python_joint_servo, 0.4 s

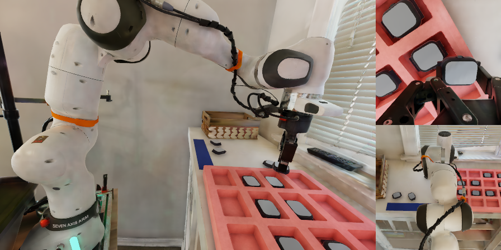R joints -8 14 -13 -96 3 109 32, 594 -207 69, -1 2 -100, 80 59 0, 52. Camera 150 -474 286, 39 89 -26, 92 -38 7
arm.servo_j([-0.142, 0.244, -0.221, -1.678, 0.058, 1.910, 0.550])
arm.gripper.move(0.052)

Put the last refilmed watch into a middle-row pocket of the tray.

arm.servo_j([-0.202, 0.206, -0.250, -1.708, 0.040, 1.920, 0.373])
arm.gripper.move(0.011)
